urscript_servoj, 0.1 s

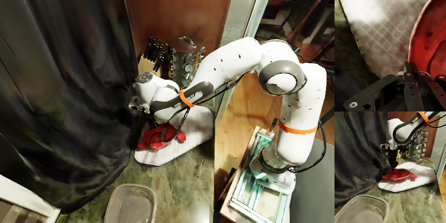R joints -1 19 19 -112 -9 131 -45, 583 179 65, -1 0 -100, -92 38 1, 3. Camera 207 598 880, 35 -53 -78, -84 -55 0
servoj([-0.0103, 0.3346, 0.3277, -1.9592, -0.1508, 2.2814, -0.7934])
rq_move(246)

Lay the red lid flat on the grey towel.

servoj([-0.0030, 0.3733, 0.3184, -1.9644, -0.1711, 2.3223, -0.7805])
rq_move(255)
